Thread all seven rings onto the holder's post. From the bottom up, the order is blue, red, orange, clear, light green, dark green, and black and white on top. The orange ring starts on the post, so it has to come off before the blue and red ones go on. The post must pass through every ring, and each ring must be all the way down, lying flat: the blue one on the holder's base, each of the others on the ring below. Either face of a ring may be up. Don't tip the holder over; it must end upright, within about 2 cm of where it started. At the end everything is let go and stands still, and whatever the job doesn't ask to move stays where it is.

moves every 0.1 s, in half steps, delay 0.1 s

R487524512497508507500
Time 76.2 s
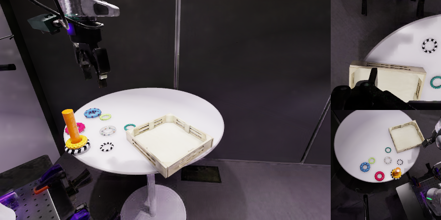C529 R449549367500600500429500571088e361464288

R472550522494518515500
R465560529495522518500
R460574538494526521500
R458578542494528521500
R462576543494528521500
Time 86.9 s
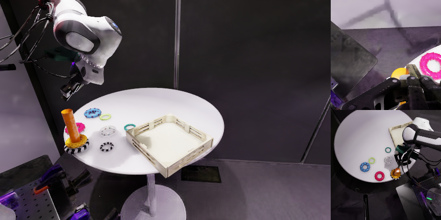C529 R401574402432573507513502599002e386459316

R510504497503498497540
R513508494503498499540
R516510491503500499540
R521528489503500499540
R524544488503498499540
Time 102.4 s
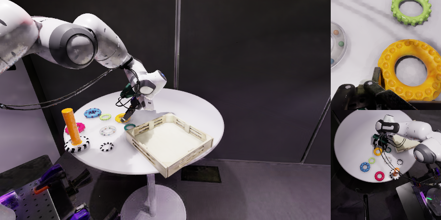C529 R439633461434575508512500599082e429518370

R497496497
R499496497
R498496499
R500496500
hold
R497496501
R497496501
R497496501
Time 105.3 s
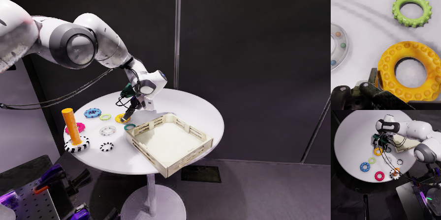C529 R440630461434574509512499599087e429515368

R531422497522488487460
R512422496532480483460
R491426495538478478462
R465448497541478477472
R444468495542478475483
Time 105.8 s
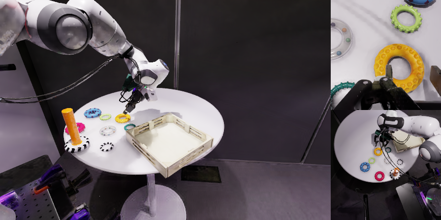C529 R442617462439578516498479598040e427504364

R427486495543480478493
R419496494543480478500
R419498492545480479500
R421498493545480479500
R426496493545482477500
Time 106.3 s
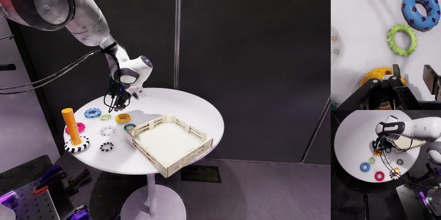C529 R427617462445579527481457588037e422493360

R429494494545482477500
R431494495544482476500
R433494496544482476500
R458494497531488482500
R467502498528490483500
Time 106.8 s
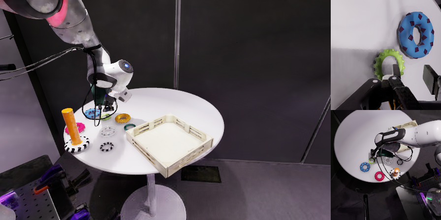C529 R410617462449576540462438569037e419487356

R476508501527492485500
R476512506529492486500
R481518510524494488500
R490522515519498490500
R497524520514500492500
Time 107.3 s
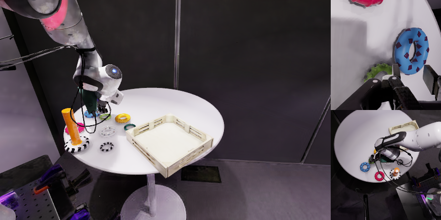C529 R404618461451574546453433558037e420486354

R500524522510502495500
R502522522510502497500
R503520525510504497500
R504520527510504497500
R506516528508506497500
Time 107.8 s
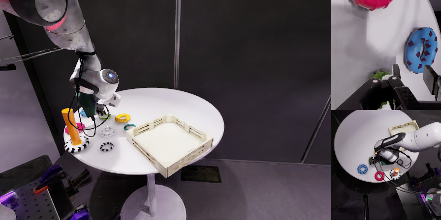C529 R401621461451573548450432553037e422488355

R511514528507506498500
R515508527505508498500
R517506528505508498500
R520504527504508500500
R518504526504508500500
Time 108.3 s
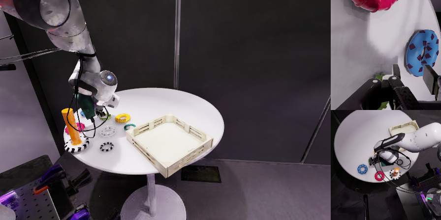C529 R400622461452573549449431552037e424490356

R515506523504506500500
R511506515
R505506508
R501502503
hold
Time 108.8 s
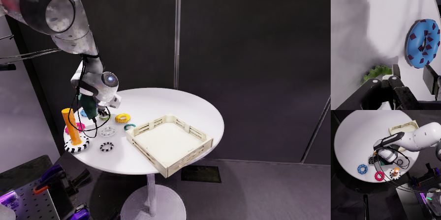C529 R402623464453572552451430552037e425492357

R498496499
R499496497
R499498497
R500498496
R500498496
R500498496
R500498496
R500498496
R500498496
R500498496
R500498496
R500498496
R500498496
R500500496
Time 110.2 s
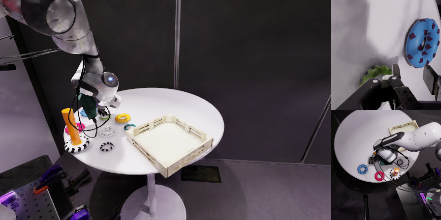C529 R402623464453572552450430552037e425492357

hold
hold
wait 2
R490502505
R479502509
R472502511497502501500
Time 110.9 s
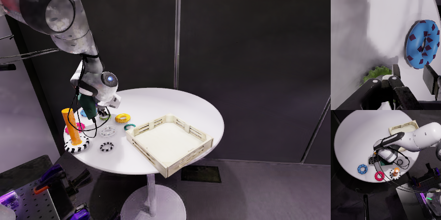C529 R402623464453572551451430552037e425492357

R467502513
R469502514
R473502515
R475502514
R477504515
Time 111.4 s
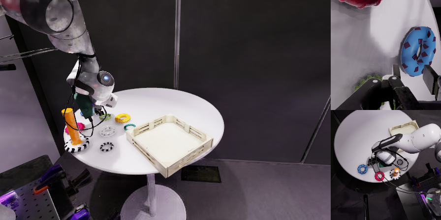C529 R396623465453572551450431552037e423492358

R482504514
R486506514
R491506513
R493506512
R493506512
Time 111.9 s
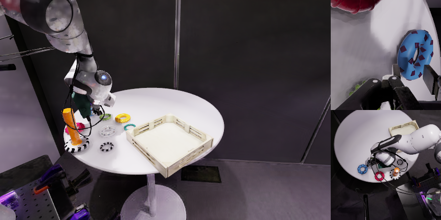C529 R395623465453572551450431552037e422492359

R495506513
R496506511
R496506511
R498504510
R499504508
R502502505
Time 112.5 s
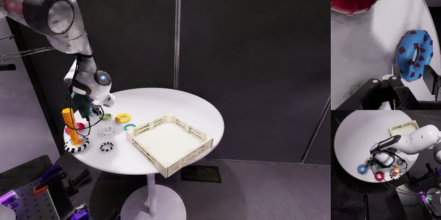C529 R394623467453572551451431553037e423493359

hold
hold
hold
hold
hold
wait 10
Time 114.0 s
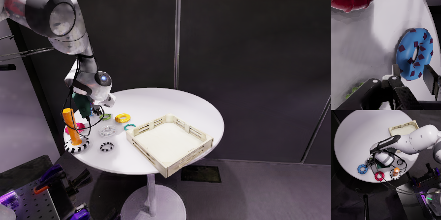C529 R394624467453572551451431553037e423494360

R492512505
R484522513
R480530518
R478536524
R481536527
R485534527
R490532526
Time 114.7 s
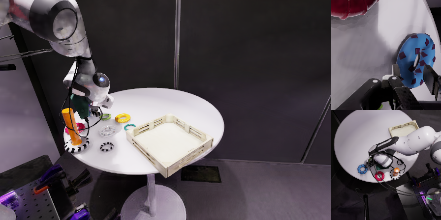C529 R390627469453573550451431554037e423496362

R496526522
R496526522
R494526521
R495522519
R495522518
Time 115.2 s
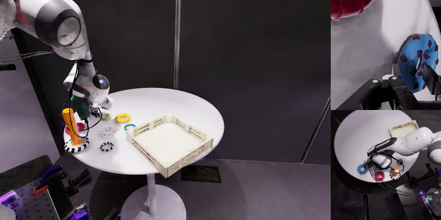C529 R389629470453572551452431554037e423499364

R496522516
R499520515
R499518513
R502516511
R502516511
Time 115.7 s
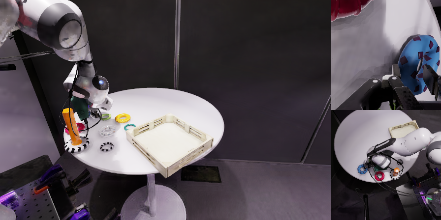C529 R389630471453572551452431554037e423500365

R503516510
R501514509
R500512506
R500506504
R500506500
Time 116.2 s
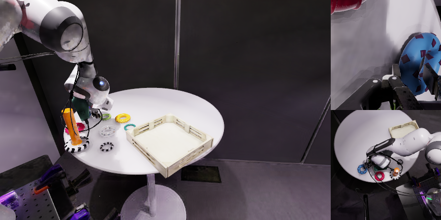C529 R389631473453572551451431553037e423502366

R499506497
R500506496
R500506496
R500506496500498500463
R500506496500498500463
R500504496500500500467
